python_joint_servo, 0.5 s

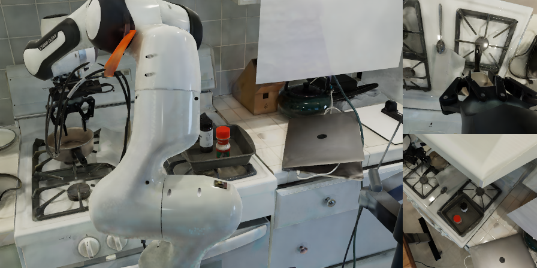R joints -3 27 37 -101 -21 122 15, 569 320 145, 1 0 -100, -46 89 -1, 50. Camera -571 -57 748, 88 -1 -48, -1 -100 0
arm.servo_j([-0.054, 0.478, 0.652, -1.757, -0.360, 2.133, 0.267])
arm.gripper.move(0.050)

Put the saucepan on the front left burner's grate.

arm.servo_j([-0.043, 0.512, 0.650, -1.709, -0.363, 2.109, 0.260])
